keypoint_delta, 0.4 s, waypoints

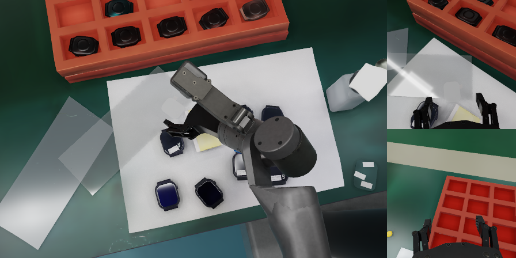R 636 557 489, -40 58 71, 88 2 48, 72. L -15 718 200, -57 70 44, 61 0 79, 72. Camera 768, 1 98 22, 100 -1 0

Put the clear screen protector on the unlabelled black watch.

L497504501484501478518501523
